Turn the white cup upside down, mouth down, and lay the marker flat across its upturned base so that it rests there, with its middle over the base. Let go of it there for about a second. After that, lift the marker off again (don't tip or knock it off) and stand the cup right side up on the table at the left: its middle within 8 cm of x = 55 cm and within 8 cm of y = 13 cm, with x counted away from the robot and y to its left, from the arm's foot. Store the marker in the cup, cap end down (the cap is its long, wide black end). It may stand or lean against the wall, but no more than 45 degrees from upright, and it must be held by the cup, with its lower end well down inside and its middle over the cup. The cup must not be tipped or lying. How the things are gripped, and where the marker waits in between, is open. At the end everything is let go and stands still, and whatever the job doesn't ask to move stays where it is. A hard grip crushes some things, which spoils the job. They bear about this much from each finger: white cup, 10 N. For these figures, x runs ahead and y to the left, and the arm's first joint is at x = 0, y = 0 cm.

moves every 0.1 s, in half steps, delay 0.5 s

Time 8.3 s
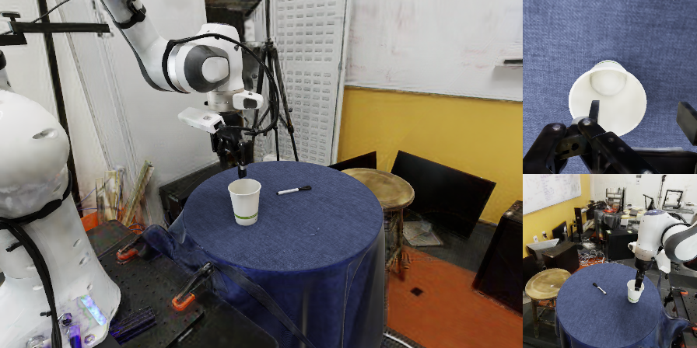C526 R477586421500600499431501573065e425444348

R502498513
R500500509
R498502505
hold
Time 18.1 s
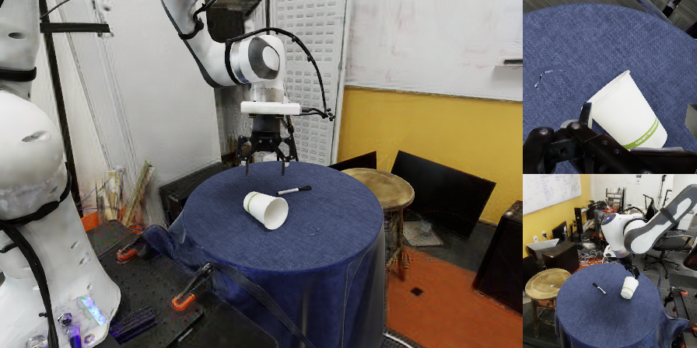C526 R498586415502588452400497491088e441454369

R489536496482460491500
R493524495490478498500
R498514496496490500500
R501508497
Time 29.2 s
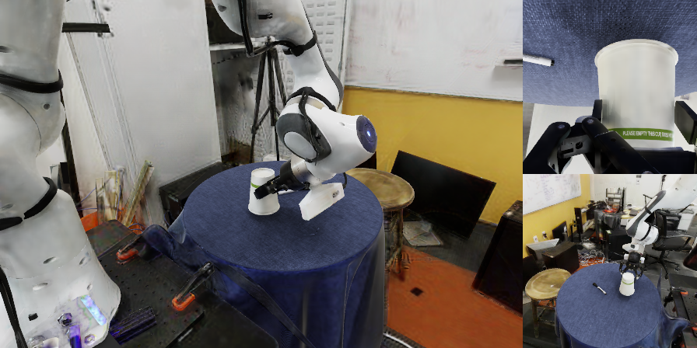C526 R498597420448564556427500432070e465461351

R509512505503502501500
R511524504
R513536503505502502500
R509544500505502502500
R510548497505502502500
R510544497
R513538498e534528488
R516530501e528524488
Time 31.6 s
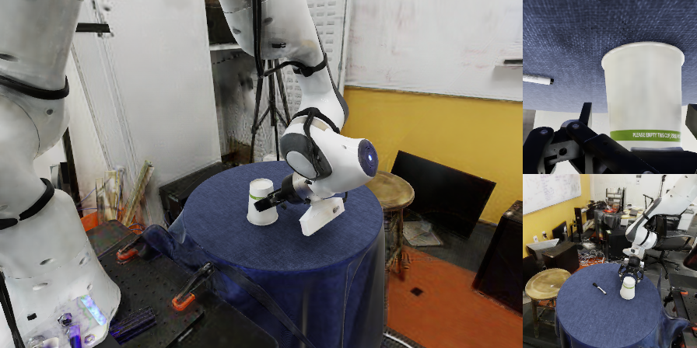C526 R499605420447561559426501433088e472467349

R496496497
R496496497
R496496497
R496496497
R496496497
R496496497
R496496497
R496498497
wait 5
R504494498
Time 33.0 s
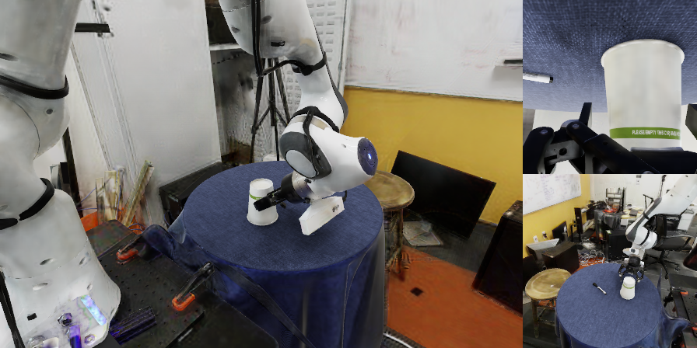C526 R498604420447562559426501433088e471466349

R504488496
R506472490
R507458483497498499500
R511428486495492498500
R513406489491488495500
R517378507486478489500
R520362522483472484500
R522352540479464479500
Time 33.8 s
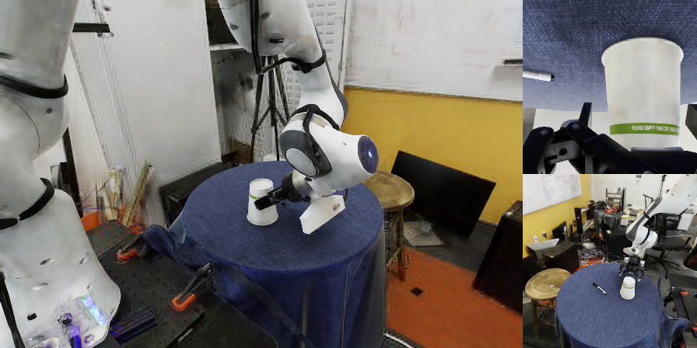C526 R499602419448562559426502433088e469464348

R523352551479460475500
R531390563478458473500
R538430568480456472500
R541504569481454471500
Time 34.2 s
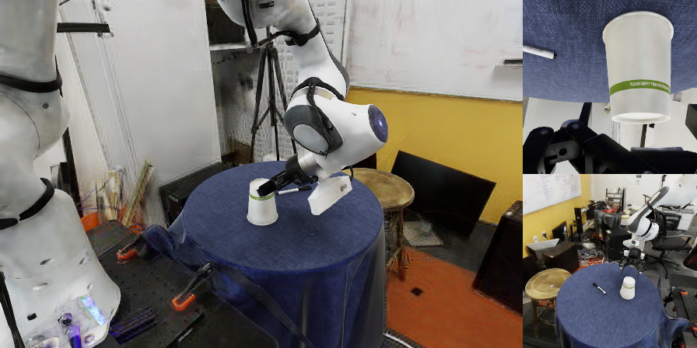C526 R502588418446567551433502426088e461458348

R542562571483454470500
R544616574485452470500
R552652582489452468500
R553658590493448463500
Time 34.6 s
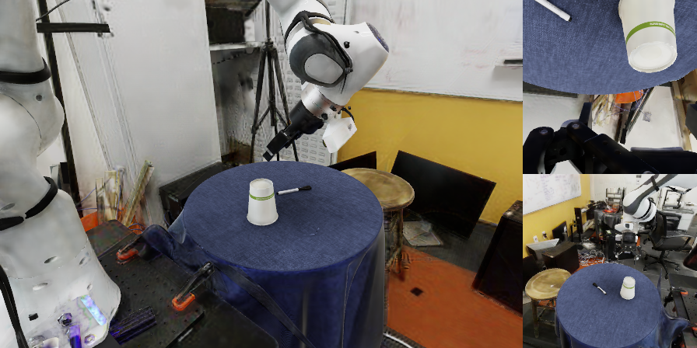C526 R505568425449581531451502413088e453453351

R555652593497444462500
R558624599501440457500
R560600600505438455500
R556570591507440456500
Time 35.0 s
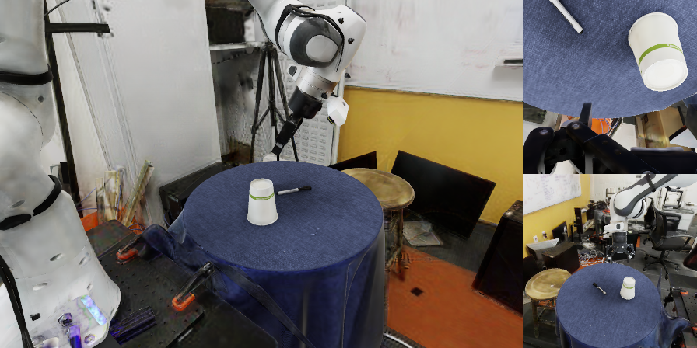C526 R509576432460591510475499403088e455457358

R549550581509444460500
R538534559508458471460
R530526543508468480460
R523522529505480488463
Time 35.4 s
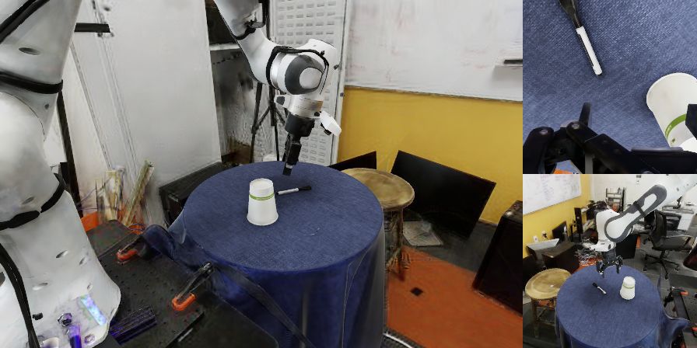C526 R514595443479598498504499400088e461465368

R519520520505488493473
R512520516504494496482
R510520515504496498492
R507520514
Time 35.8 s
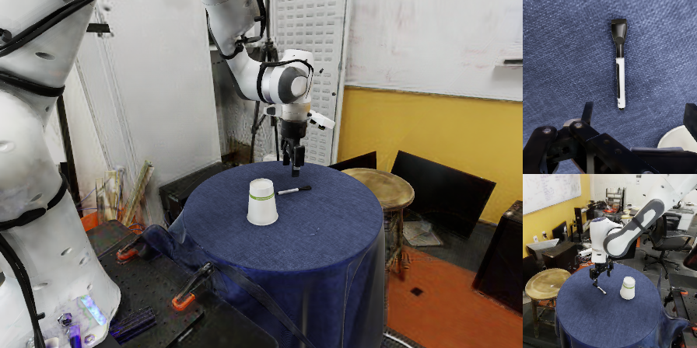C526 R518600452497600498526499404075e461468374

R505520515
R504518513
R505514511
R506506508
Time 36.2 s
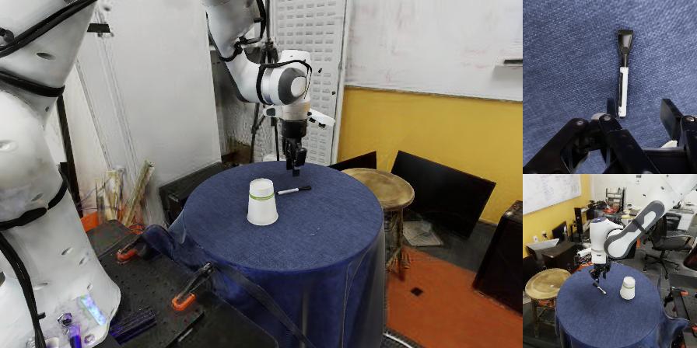C526 R520600452499600499529499404047e461469374

R506500508
R504498504
hold
hold
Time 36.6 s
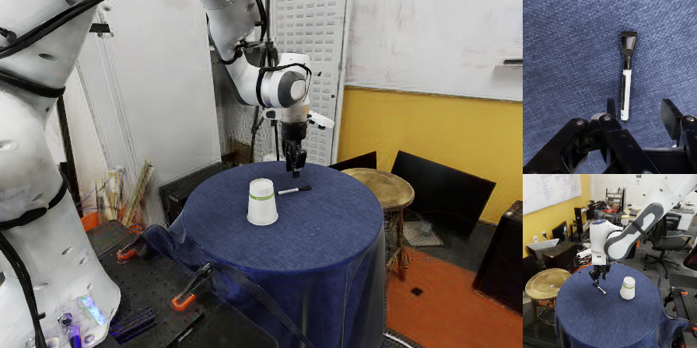C526 R520602453499600500531500405047e462470375

hold
hold
hold
hold
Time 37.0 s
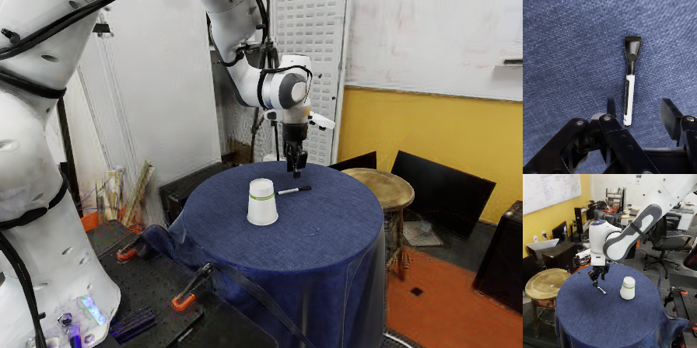C526 R521602454500600500531500405047e462471376

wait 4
R504512503
R511524508500498500500
R513548509
R517568512500496500500
R517572512
R516570514
R512554510
R505536506503498496500
R505518506504498496500
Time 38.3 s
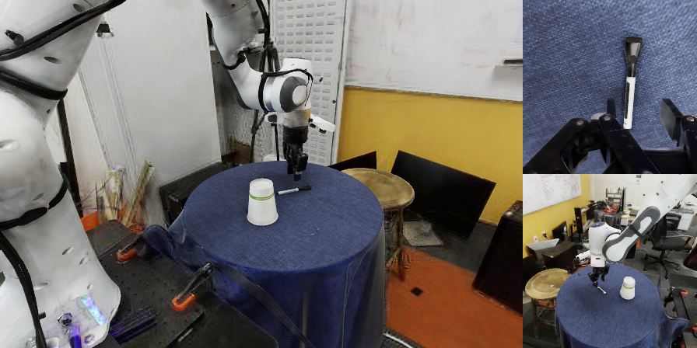C526 R521607454499600499531499405047e464474377

R506506508504498496500
R506500508504498496500
R507498505
R505498506503498496460
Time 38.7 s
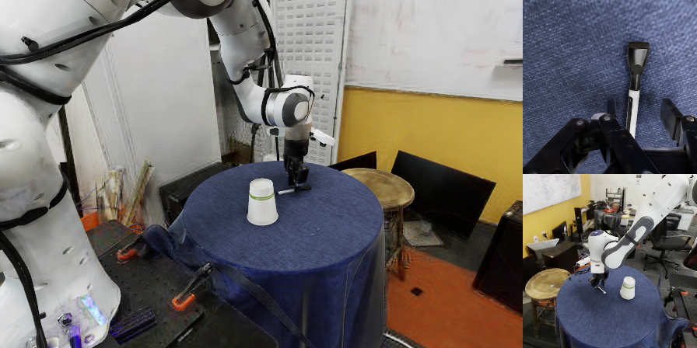C526 R521617454498600498532499405047e466479380

R505498506503498496460
R504500504503500496460
R504500503501500497465
R500500500502500499475
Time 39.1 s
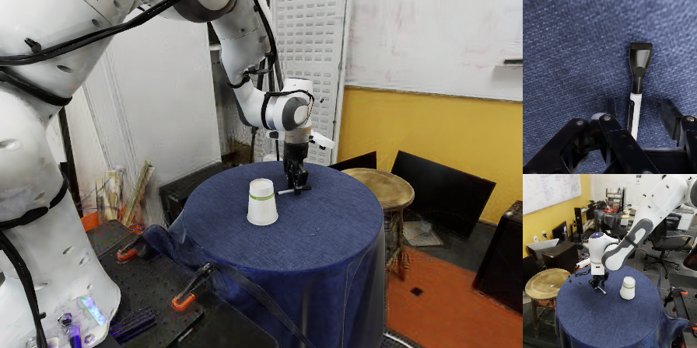C526 R521617454498600498533499405047e467480380

R497502499500500500484
R496502497500500500490
R496502497500500500490
R496502497500500500490
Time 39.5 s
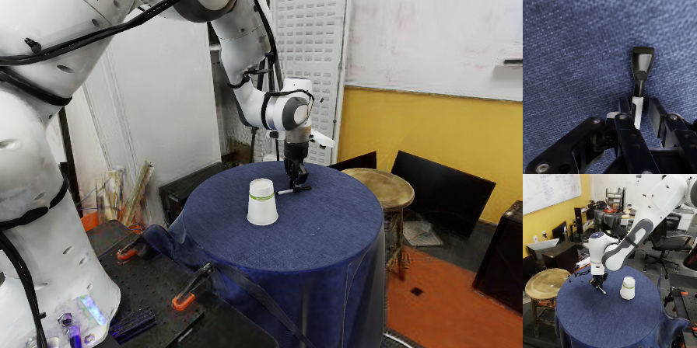C526 R522617455500600500533500406015e467480380

R496502497
R496502497
R496502497
R496502497
R496502497
R496502497
R496502497
R496502497
R496502497
R496502497
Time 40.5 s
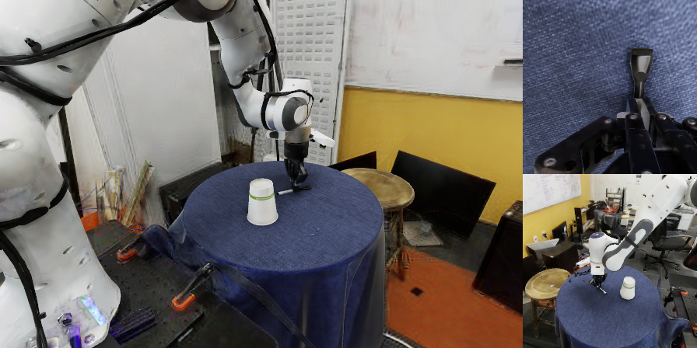C526 R522617455500600500534500406009e467480380

R496502497
R496502497
R496502497
R496500497
R496500497
R496500497
hold
R496494497
R498486496
R496458496498504501490
R496432493
R492390488500512500490
R490352485501516502490
R478330469501528502490
R464322453501538502490
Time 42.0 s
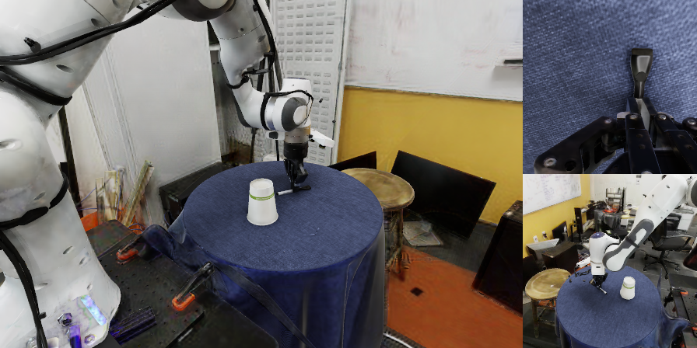C526 R522617454500600500534500406009e466478379

R443344426501554502490
R426368405501566502490
R411404383501578502490
R404430369503586501490
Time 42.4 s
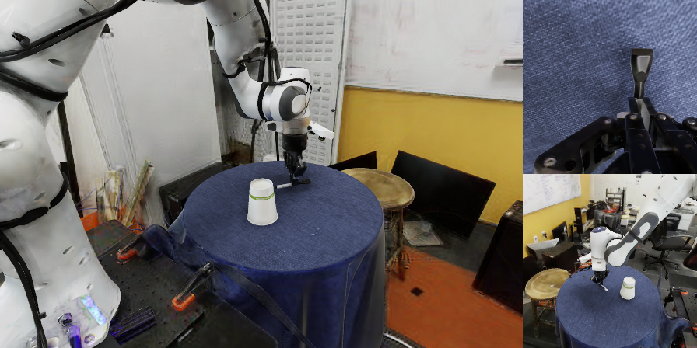C526 R521605452501600499528499404009e461471375

R410454377502584499490
R422466391505578497490
R444474423506560495491
R461476448508546494491
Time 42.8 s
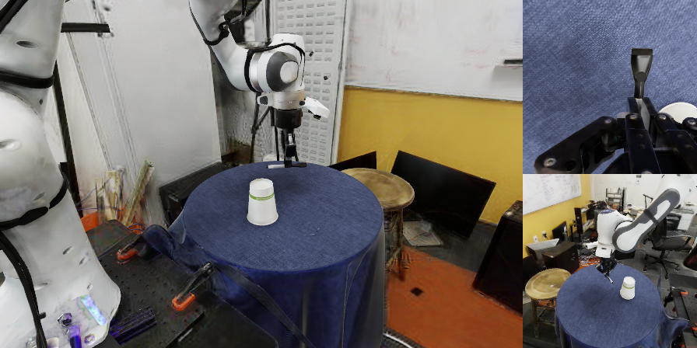C526 R512588441500600499498499400009e449457366

R482474478508528494490
R497472499507516496490
R509472513507508496490
R516472519507506496490
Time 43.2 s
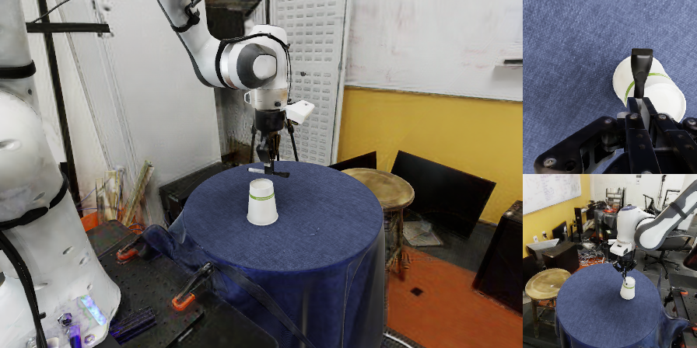C526 R499586422498600496460496408009e438448357

R517474521507504496490
R517474521507504496490
R513476518505502497490
R512482514
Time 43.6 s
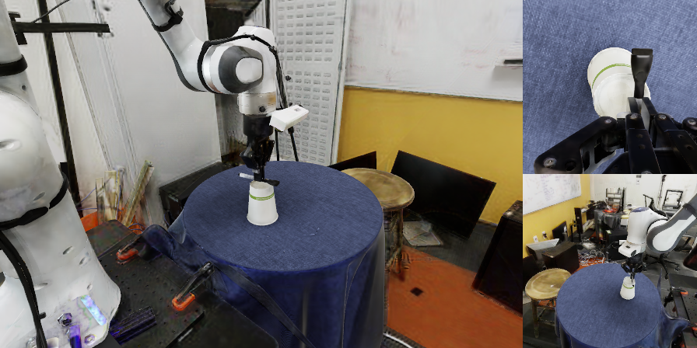C526 R494586417499600496451496413009e433446353

R507490510
R504498507
hold
hold
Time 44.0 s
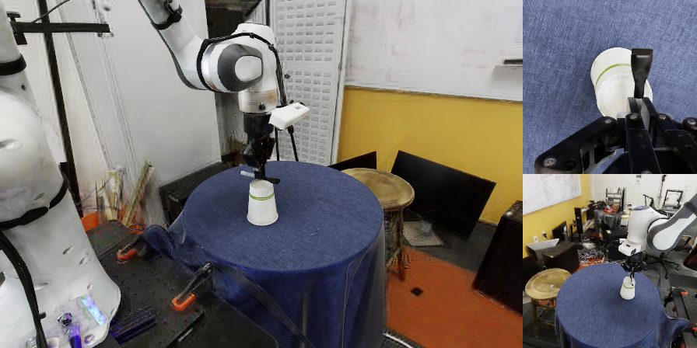C526 R496584418500600499449499414009e432446352

R500504500
R499504498
R499504498
R499504498
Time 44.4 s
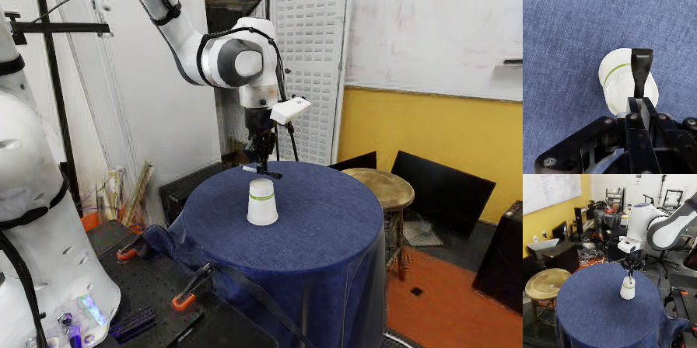C526 R497582420501600500449501414009e432445351

R500504500
hold
hold
hold
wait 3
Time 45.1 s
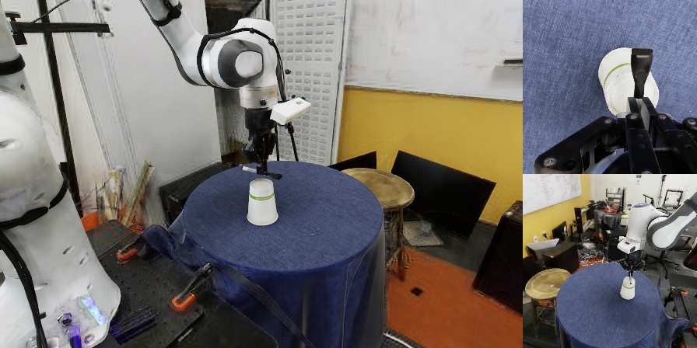C526 R496583420500600500449500414009e432445352

R504506503
R508514507
R509526505
R509536505
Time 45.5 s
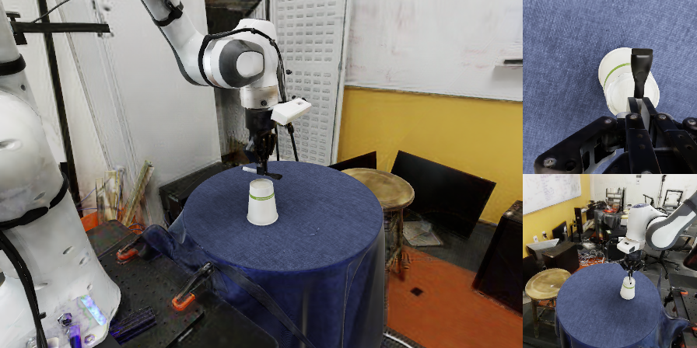C526 R497583420500600499449499414009e433446352

R505538502
R505534502
R505524502
R505516502504500496490
R505510502504500494490
R505506502504500494490
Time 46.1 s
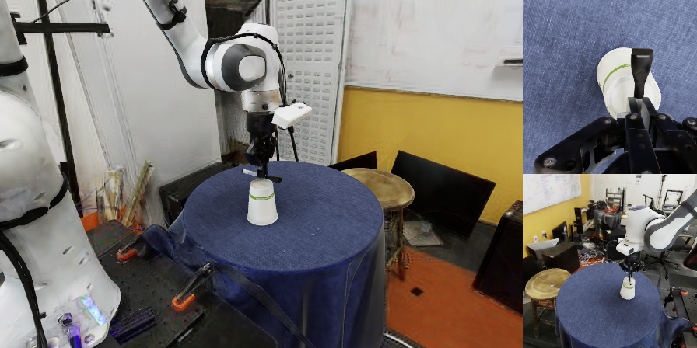C526 R496586419498600498449497414009e435446354

R505504502504500494491
R505504502504500494491
R505504502504500494540
R505504502504500494540
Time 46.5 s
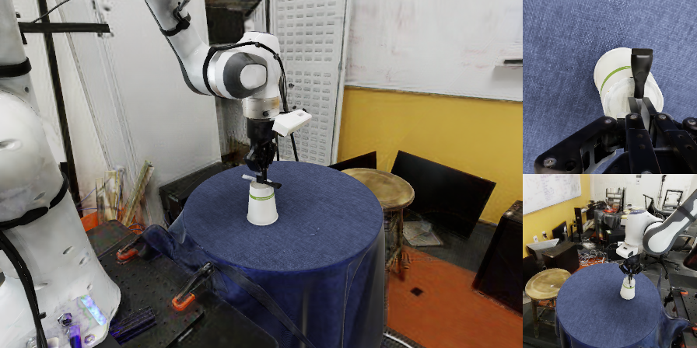C526 R496589419497600498449497414009e436447355

R504504498504500494540
R500504496503500496538
R500504496501500497529
R500500496499500498520
R501498497499500498511
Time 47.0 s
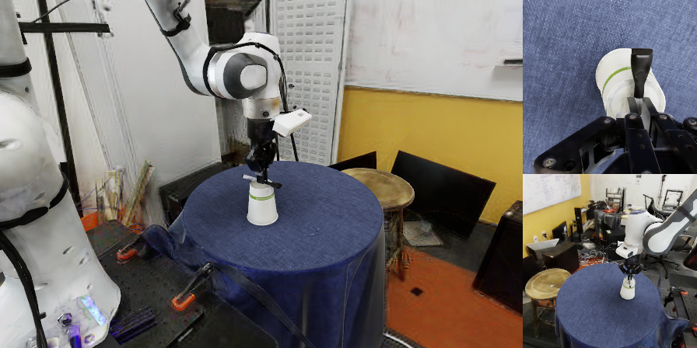C526 R497589420498600499449498414020e437447355

hold
hold
hold
hold
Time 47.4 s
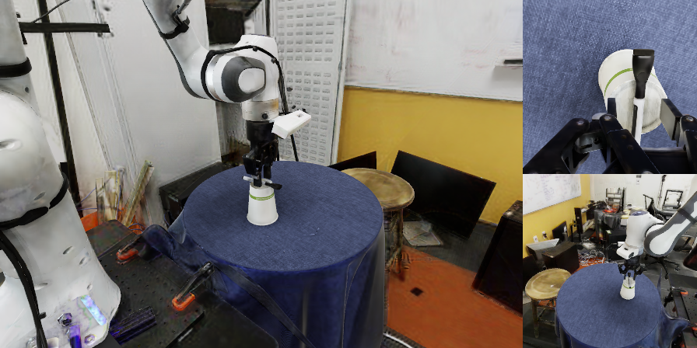C526 R497590420500600500450500414056e437447355

hold
hold
hold
hold
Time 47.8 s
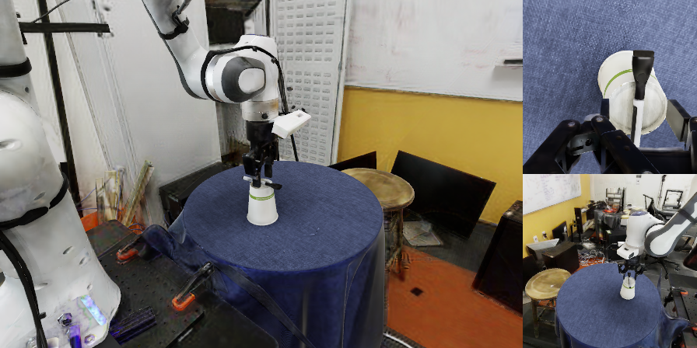C526 R497590420500600500449500414058e437447355

hold
hold
hold
hold
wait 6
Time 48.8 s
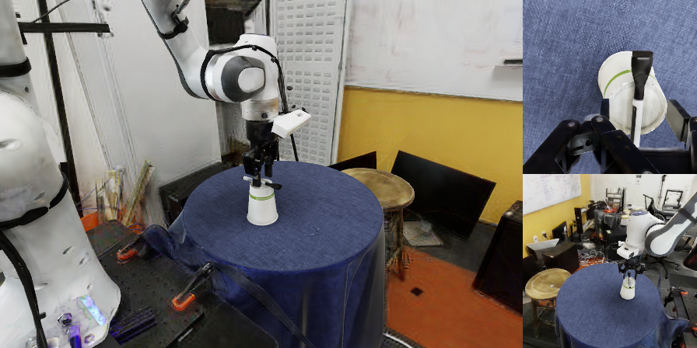C526 R497590419500600500449500414058e436447355

R500502500501500502460
R500502500501500502460
R500502500501500502460
R498502501501500502460
R497502504501500502465
R497502504501500502474
R497500504501500502484
R499500503501500502490
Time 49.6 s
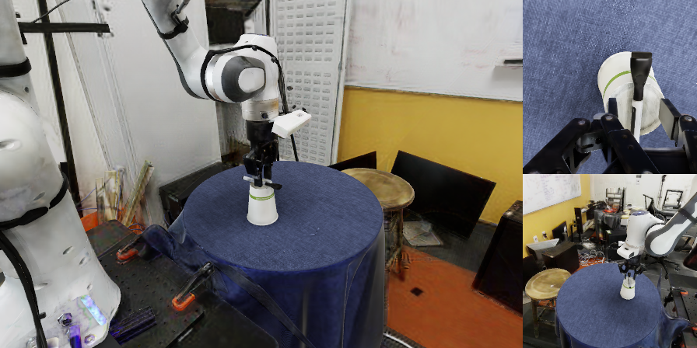C526 R497590419500600500449500414035e436447355

R498500501500500500490
R500500500500498500490
hold
hold
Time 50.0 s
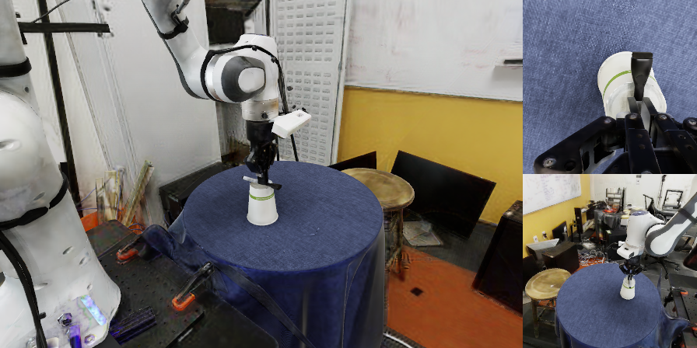C526 R497590419500600500449500414010e436447355

hold
hold
R500494500
R500488500
R487474511500496500490
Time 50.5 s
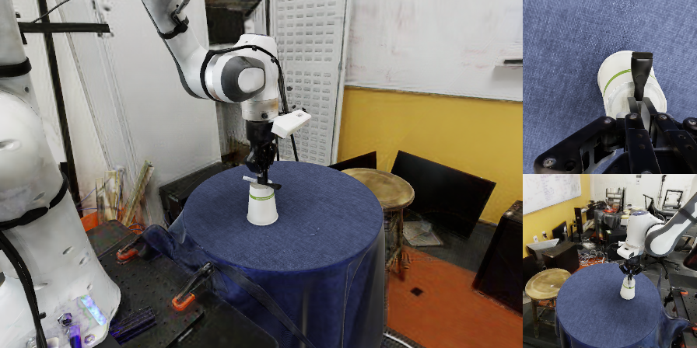C526 R497590419500600500449500414010e436447355

R474460520500490500490
R443454544498478501490
R418454560498468501490
R399480576498460501490
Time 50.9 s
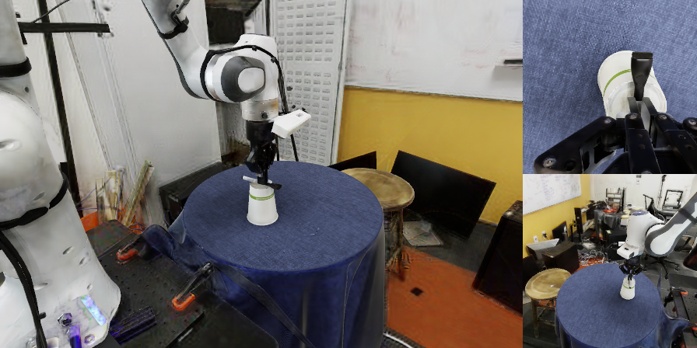C526 R497590419500600500449500414010e436447355

R391508585498456501490
R400554574496460502490
R413592563496464502490
R439622553498470501490
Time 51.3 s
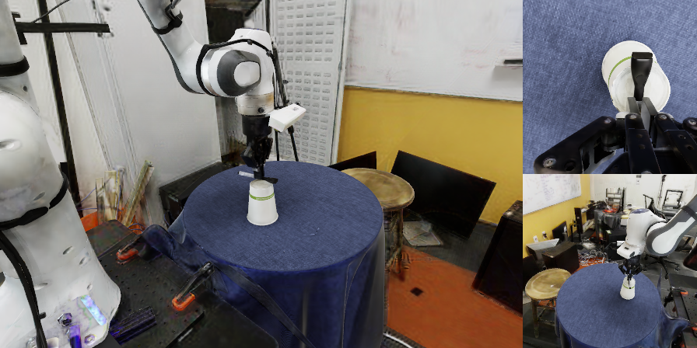C526 R491585425501600501457501410010e433446355

R455640545500478500490
R471630537500486500490
R485612532499492498490
R498582528
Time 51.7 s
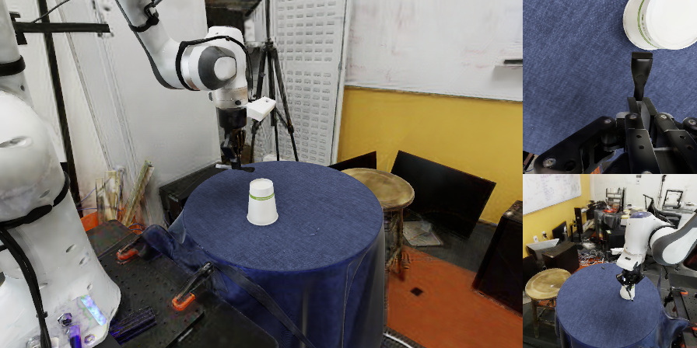C526 R474588436500600500478500403010e432447359

R508560525
R512544519
R512536514
R510530511
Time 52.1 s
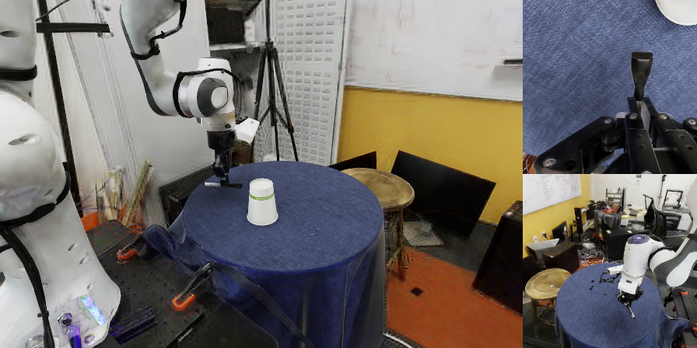C526 R466606440498600499489499401010e439453368

R507528510
R507524510
R507520510
R507516510
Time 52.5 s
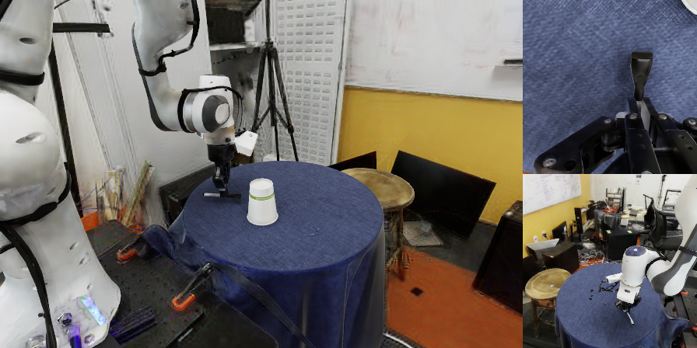C526 R466613441498600499490499400010e443457374

R510512511
R510510511
R508510512
R508510512
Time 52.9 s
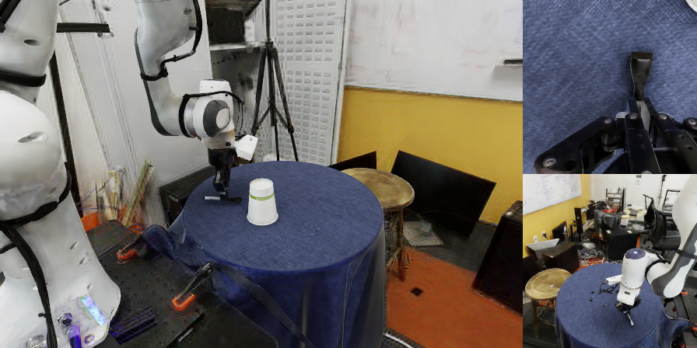C526 R466615440498600499490499400010e444459375

R507510510
R504508507
R503506505
hold
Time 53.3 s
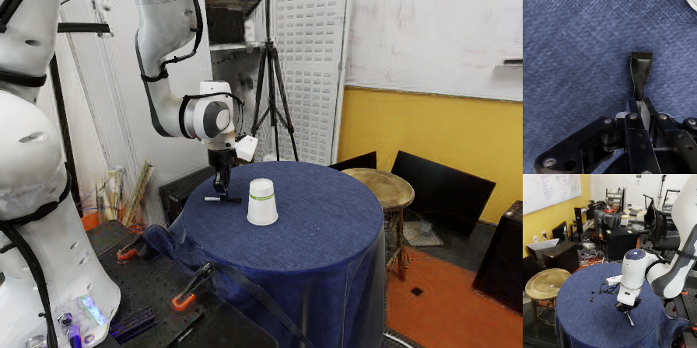C526 R466615440499600499490499401010e444459376

hold
hold
hold
hold
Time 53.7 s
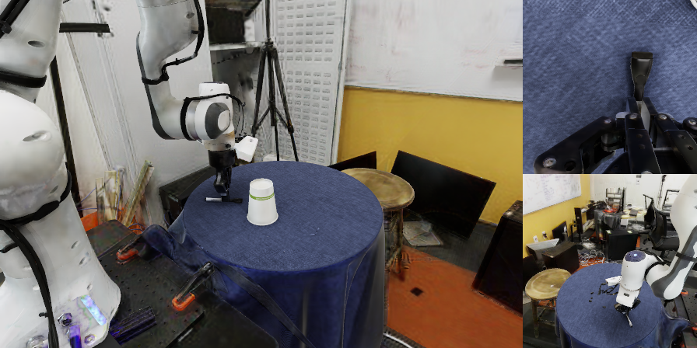C526 R467617441500600499489499401010e444460377

R499498498500500500526
R499496498500500500526
R501482497501500502525
R503468496501500502516
R507434492501504506540
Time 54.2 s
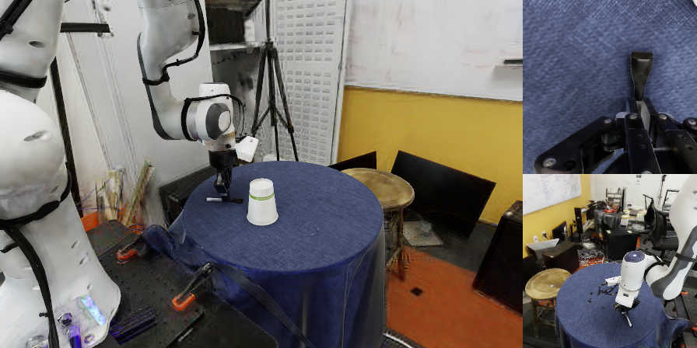C526 R467617442500600499489499401010e444460377

R512400483502508513540
R525370465503516523540
R536350446503522534540
R549346429508530543532
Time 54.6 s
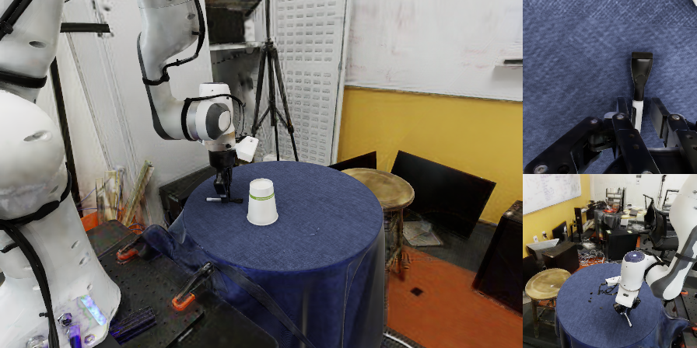C526 R467616442500600500489500401036e444459376

R557350421512534552523
R558352422519538556514
R555350430524538557505
R553372440529538555500
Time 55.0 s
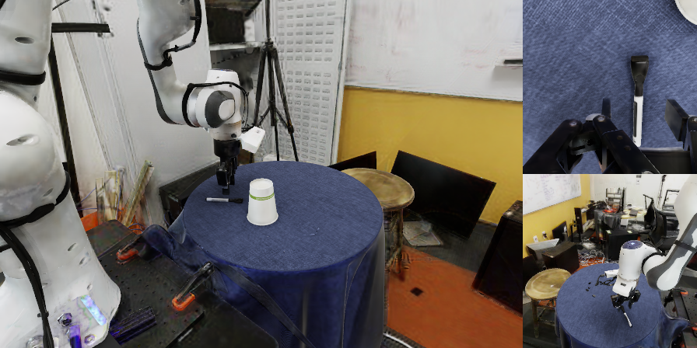C526 R472603442492600503479501402065e443454368

R553394449533538553500
R551458459536536549500
R552512465539534548500
R545564473538530541500
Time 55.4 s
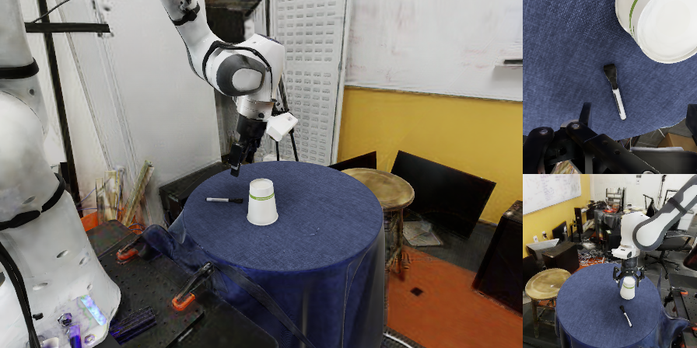C526 R484583429469594514457499410088e439448355

R541594480537526540500
R525584488533518531500
R513560496529512523500
R506522508522506514500
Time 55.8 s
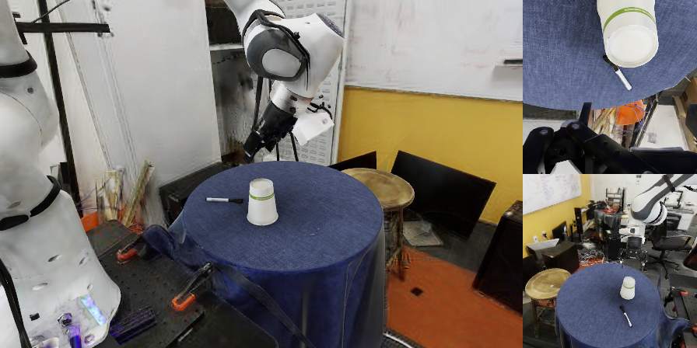C526 R495574420455582535437499422088e443448348

R502492517519502506500
R498474523515498504500
R495466522514498502500
R495468521514498502500
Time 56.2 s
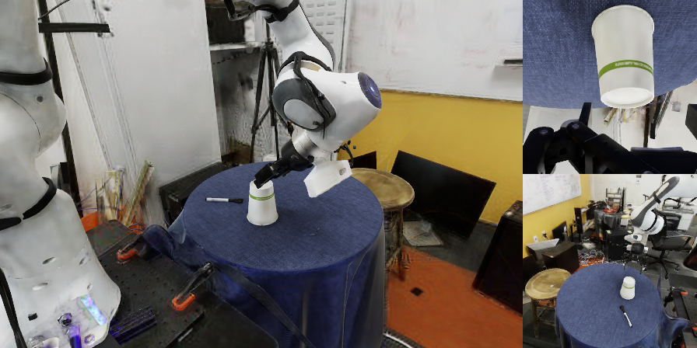C526 R500590413450570550427497432088e456454347

R492470520513498503500
R492476515510498502500
R493482508507498501500
R495488503
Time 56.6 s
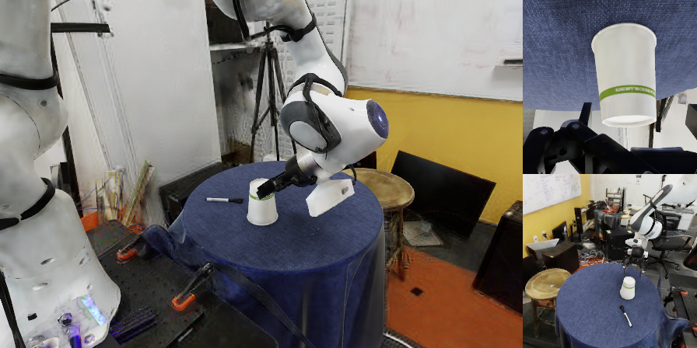C526 R501592413449568553426497433088e461458347

R497492499
R498498496
hold
R496502497
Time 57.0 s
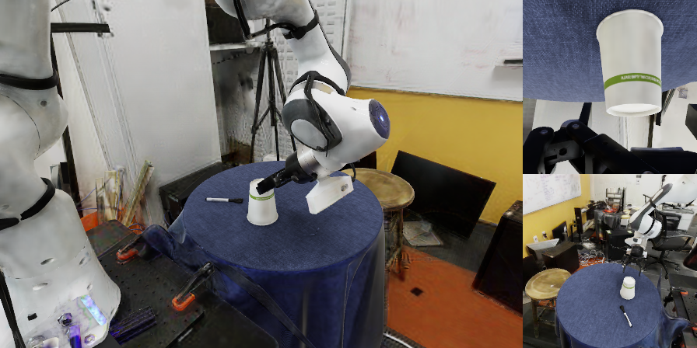C526 R501589415448565556426499432088e461458347

R496502497
R496502497
R496502497
hold
